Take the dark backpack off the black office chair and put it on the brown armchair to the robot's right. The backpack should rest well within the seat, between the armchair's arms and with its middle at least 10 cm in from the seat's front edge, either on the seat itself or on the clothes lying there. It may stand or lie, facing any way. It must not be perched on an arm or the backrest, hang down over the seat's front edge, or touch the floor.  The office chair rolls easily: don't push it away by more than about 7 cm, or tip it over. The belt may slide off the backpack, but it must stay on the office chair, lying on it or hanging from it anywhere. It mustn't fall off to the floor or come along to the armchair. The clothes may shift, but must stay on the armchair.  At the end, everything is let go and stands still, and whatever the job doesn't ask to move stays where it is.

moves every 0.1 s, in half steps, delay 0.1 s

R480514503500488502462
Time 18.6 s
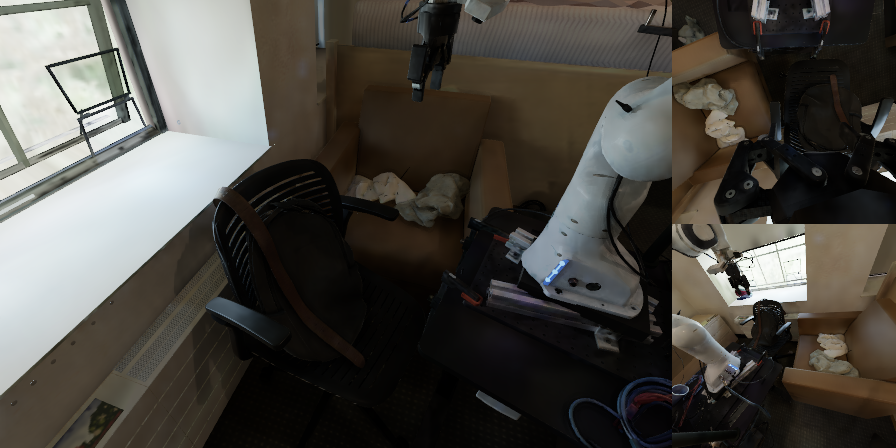C540 R552562423503600502442503418088e651477359

R462528506502474506462
R428554512502452508465
R405574515502438510475
R385592518503424512485
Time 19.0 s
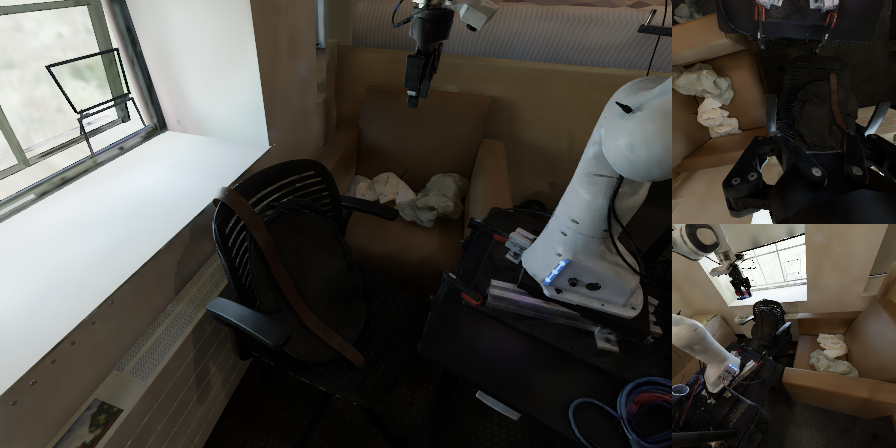C540 R546565424499600504454503411060e648476362

R373602522503418512500
R369606525503414512500
R365606525503412514500
R359602525503412514500
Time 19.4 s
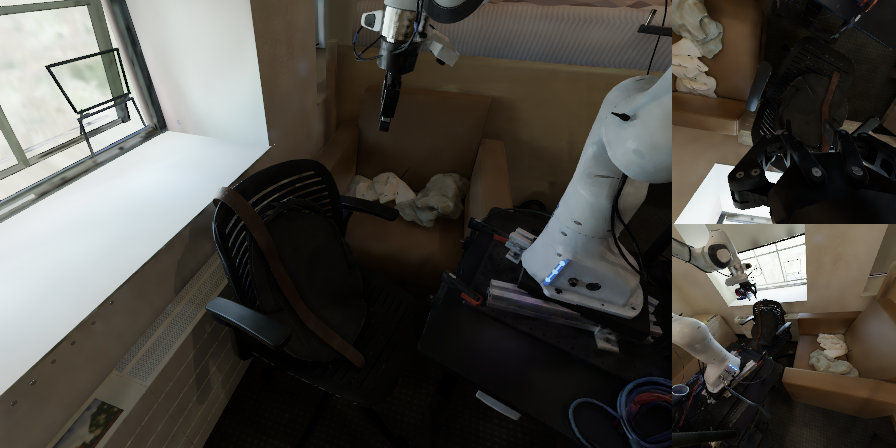C540 R529579426490599505492504400049e636473371

R355598527503412514500
R353598529505412514500
R349600532505412514500
R351602533507414514500
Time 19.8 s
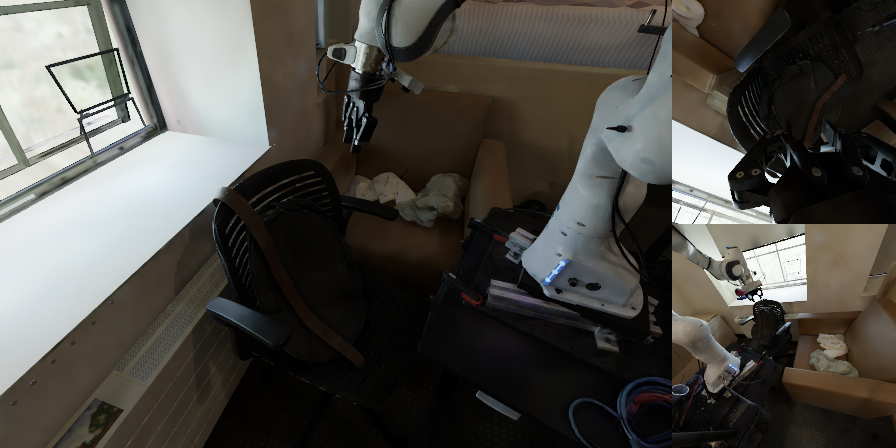C540 R514592427481598501530507405049e619473380

R352604535507418516500
R359602533505430514500
R365602531505440512500
R379596530502456508500
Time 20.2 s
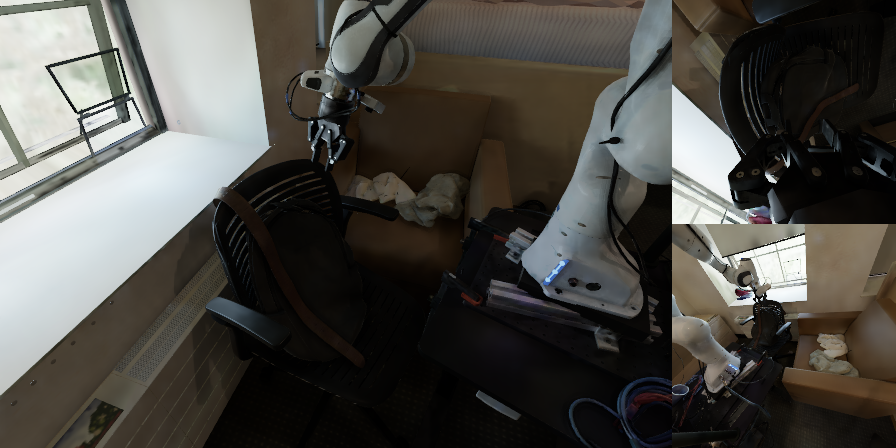C540 R494607431475597494568513428050e596480388

R391592531500470508500
R407582529498482506500
R421572528498490506500
R437552523498496504500
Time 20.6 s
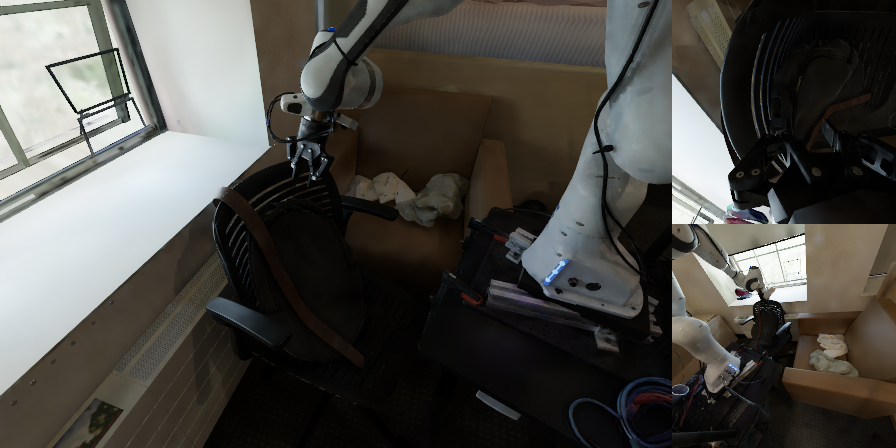C540 R482620433474596491578515439050e582489394

R449536517
R461518512
R470506509
R476500507
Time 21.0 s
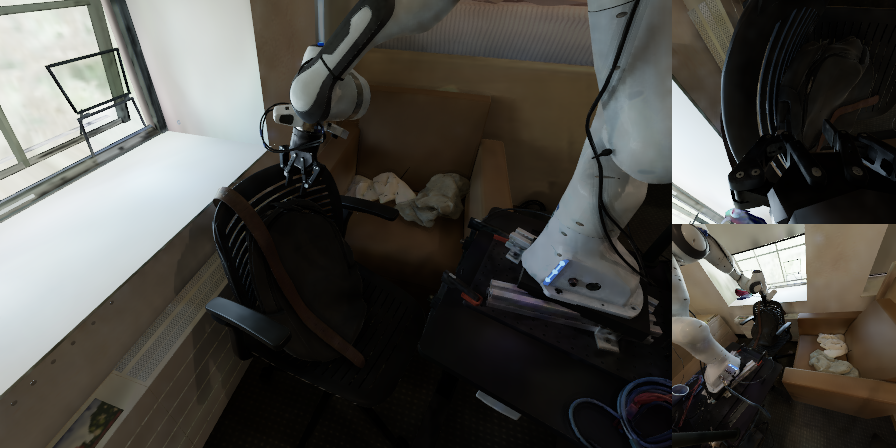C540 R477626435475596491578515440050e576495396

R480500507
R482500505
R484502505
R486502505
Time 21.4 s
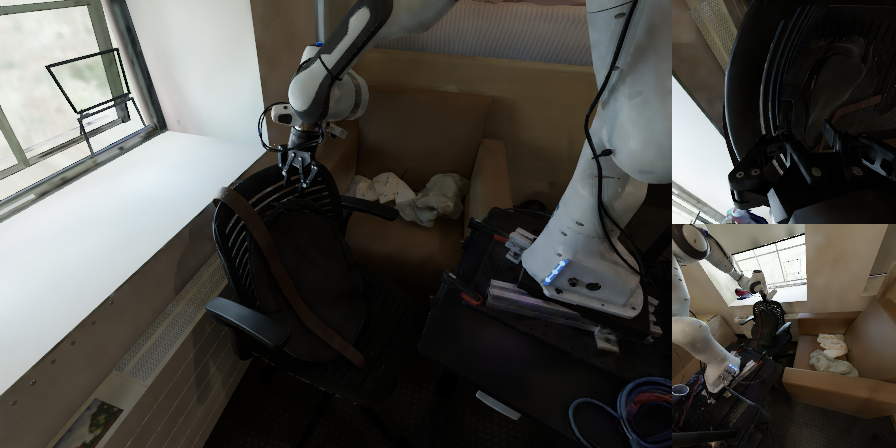C540 R476626435474596491578516440050e575495397

R490502504
R494502502
hold
hold
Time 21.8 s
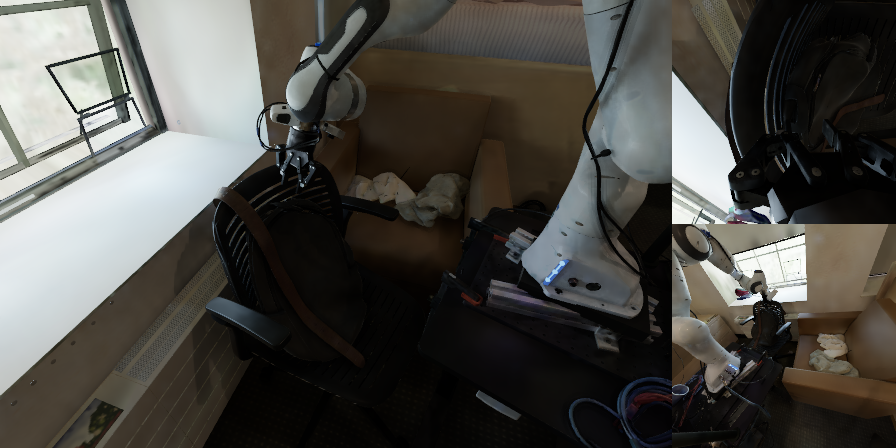C540 R474626436473596491578516440050e575496397

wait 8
R502508498
R500518498
R496534496
R494550496
R488558497
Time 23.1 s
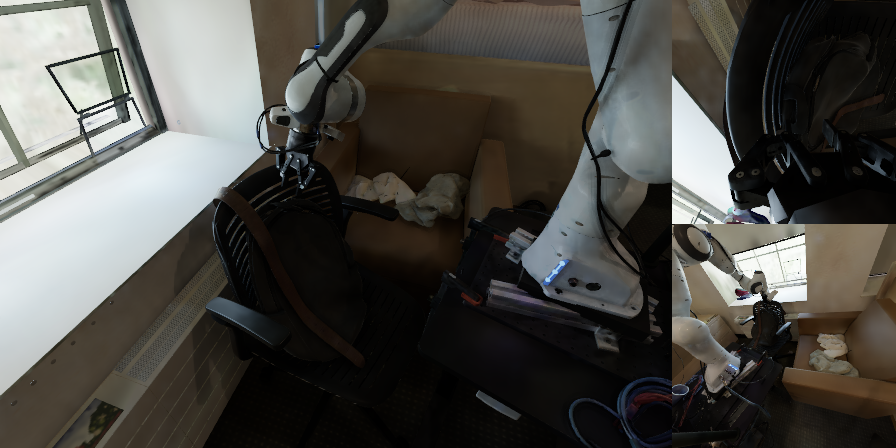C540 R474628435473596490578515440050e574497398

R482560501502502502500
R480554503
R478546505
R480538505
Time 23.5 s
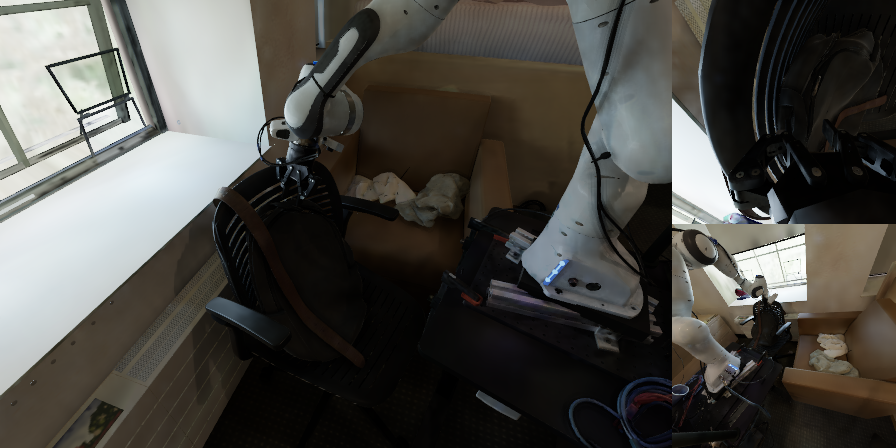C540 R474635434474596490578515440050e571500399

R480532505
R482524505
R484520507
R486512507
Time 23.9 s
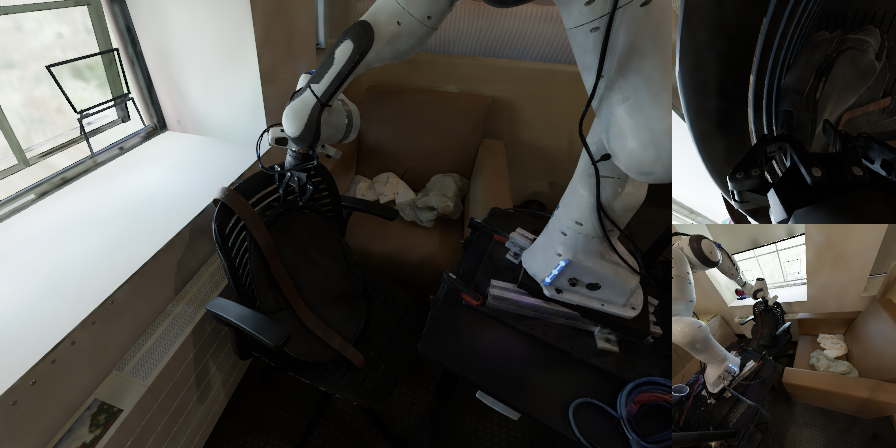C540 R473640434474596490578515440050e569504400

R488508507
R490506506
R490506506
R490506504
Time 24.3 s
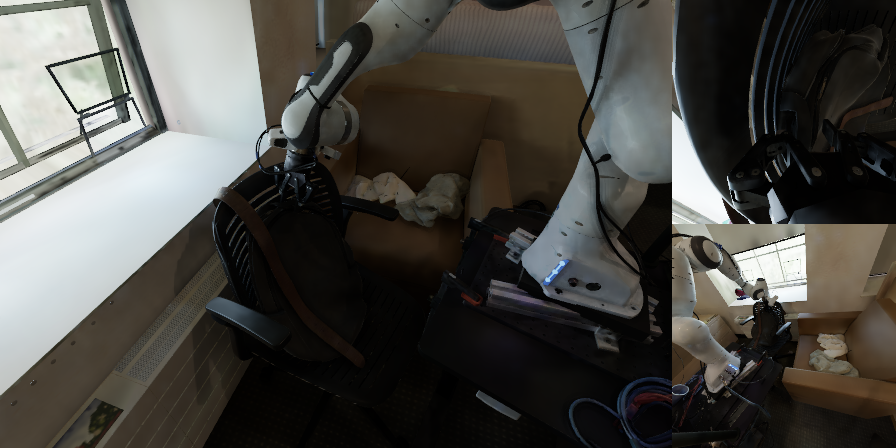C540 R472641434474596490578515439050e568504400

R492506504
R494504502
R498502502
hold
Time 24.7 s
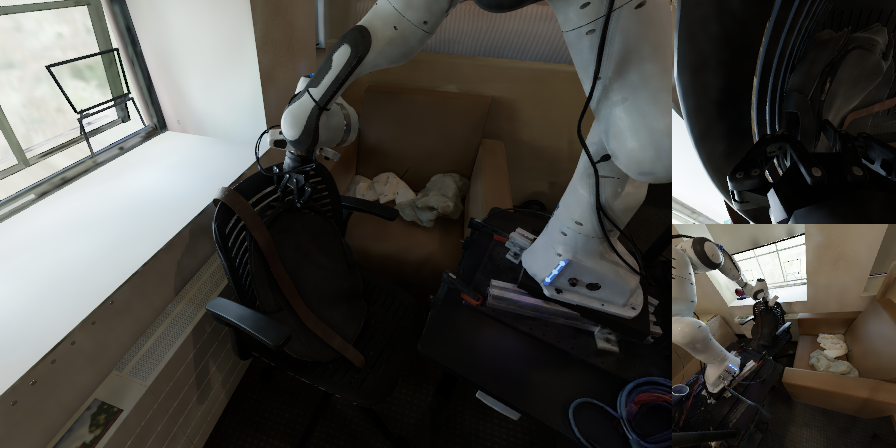C540 R471641435473596491578516439050e568505400

hold
hold
hold
R500498498500500500460
R500498498500500500460
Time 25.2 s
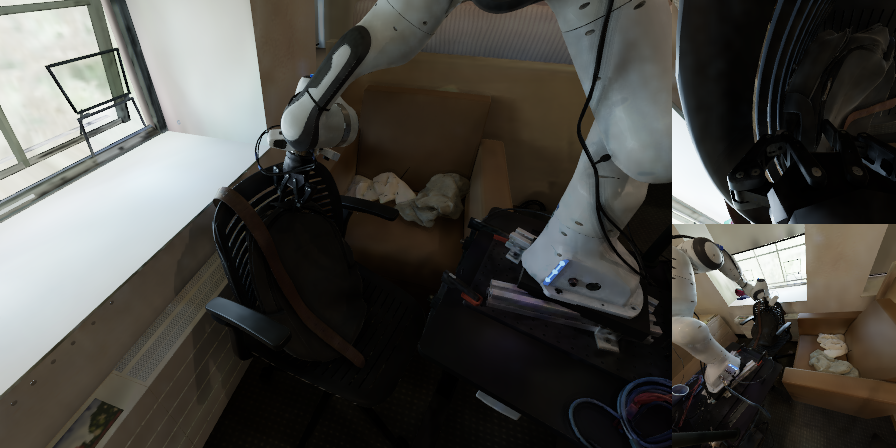C540 R471641435473596491578516439048e567505401

R502498498500500500460
R502498500500500500464
R502498500500500500474
R502498500500500500484
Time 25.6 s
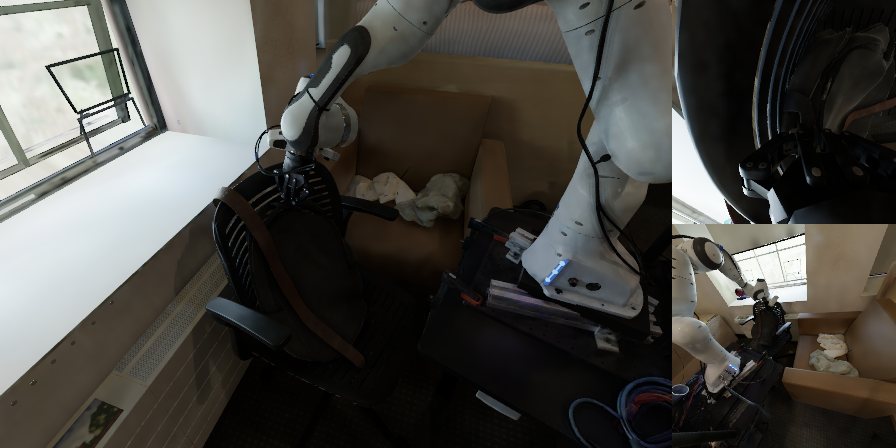C540 R471641435473596491578516439014e567505401

R502498500500500500489
R502498500500502500489
R508488498502502500490
R512480495504502498490
R524464493506502496490
R535448488510502496490
R545430486512504493490
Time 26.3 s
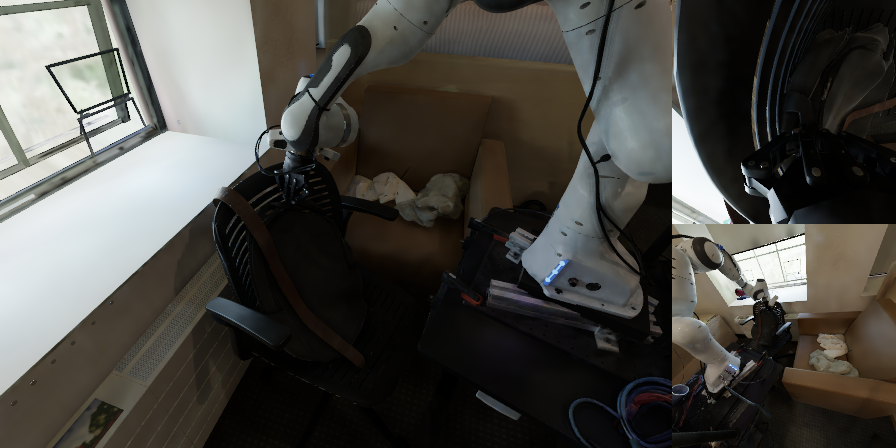C540 R471641434473596491578516440010e568504400

R553414483514506491490
R559400485514512491490
R565392485512518491491
R573382486509526490491
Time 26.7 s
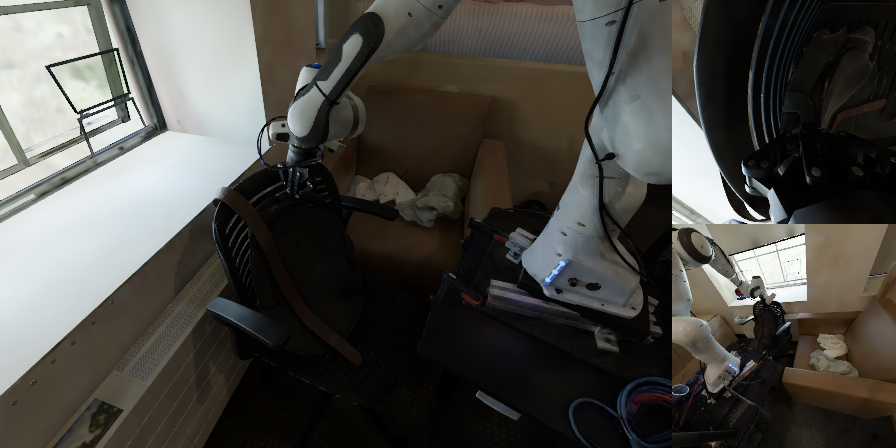C540 R476633433475597496577518439009e572498394

R579376484507534490491
R585370482505542490492
R589366480505546490492
R593362479503552490492
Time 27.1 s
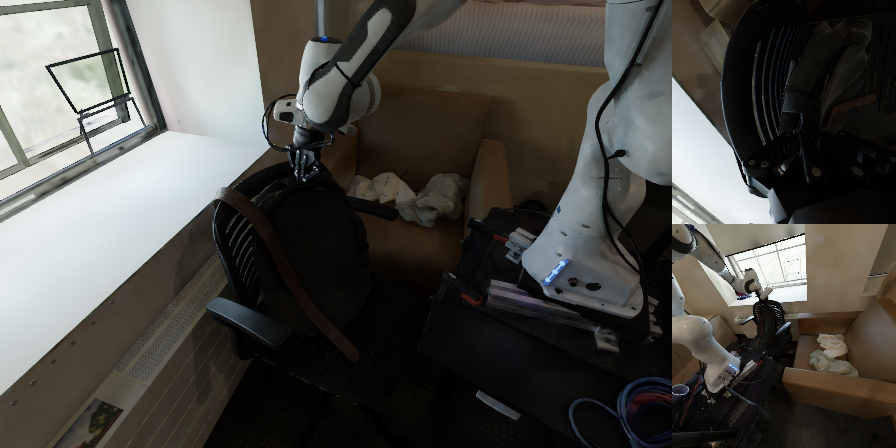C540 R482619433478597505568519429008e581489388

R597362483502558492492
R601360487500564492492
R604360491500566494492
R604358493500566496493
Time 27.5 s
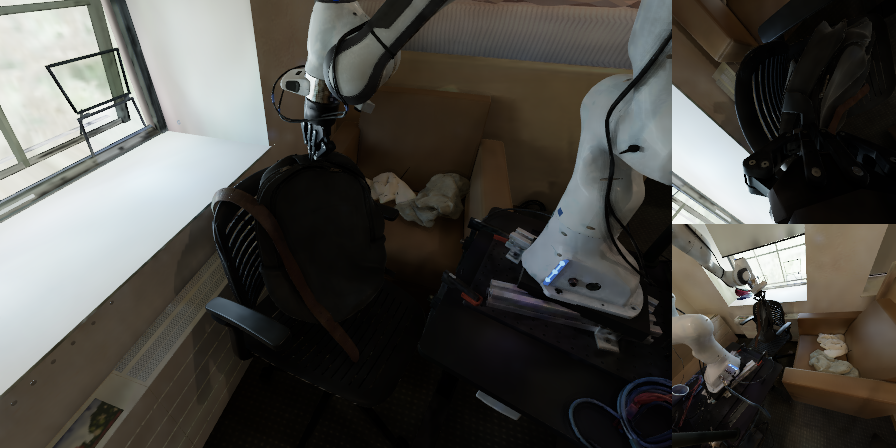C540 R492602432484598512547518413008e595480383

R600356495500564496493
R596354493500560498493
R590352492500554498493
R580364492502546500493
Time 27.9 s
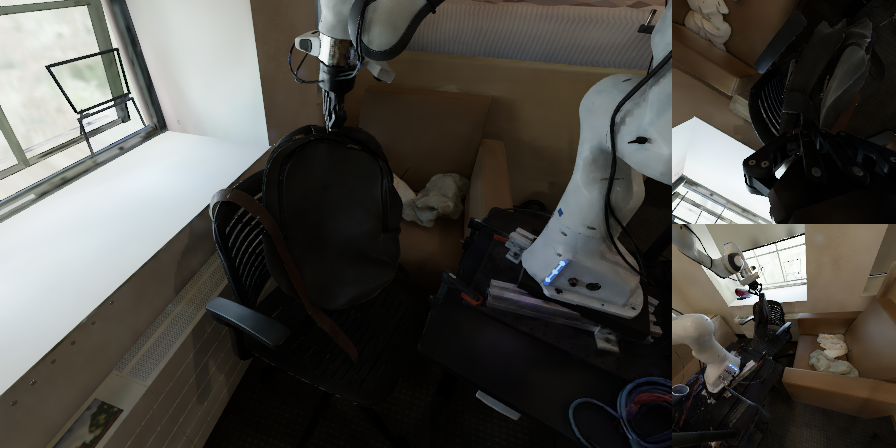C540 R503584432490598516519517403008e611474382

R572376492502538500493
R556404495502530498493
R544426498502522498493
R532452502504516498493
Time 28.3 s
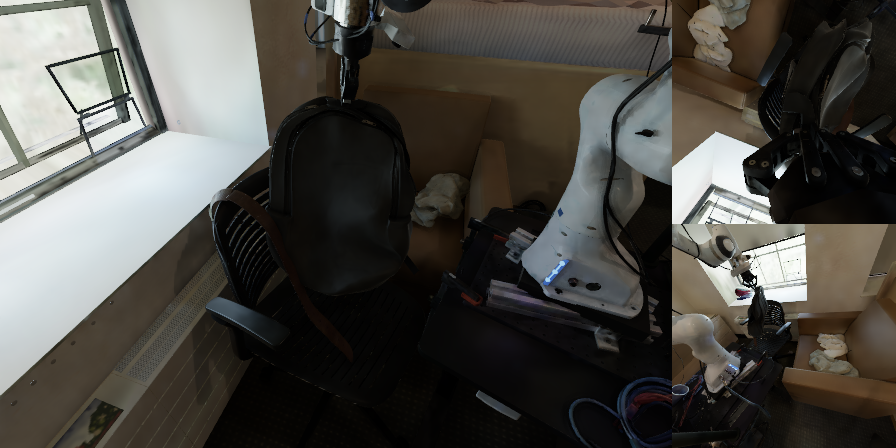C540 R510570431492598516504516401008e624472381

R522466507506510498493
R516474507506508496493
R516478507504506496493
R514478507504506496493
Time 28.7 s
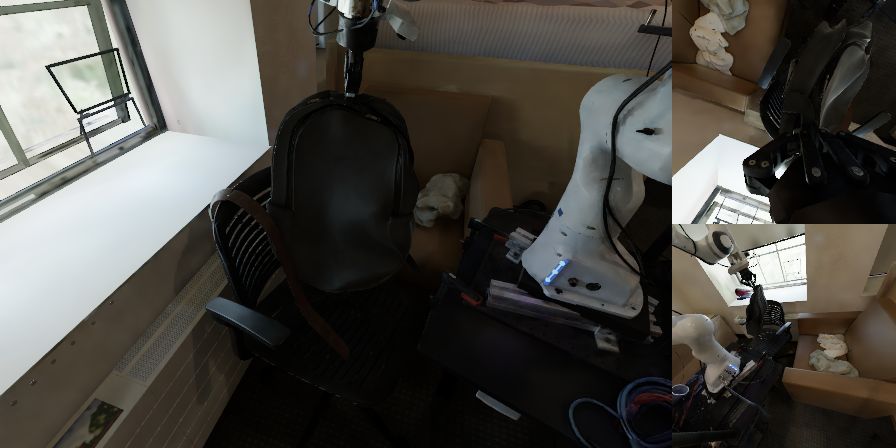C540 R512566430492598516500516401008e627472381

R514478507504506498493
R512478507504506498493
R508482504
R504488502
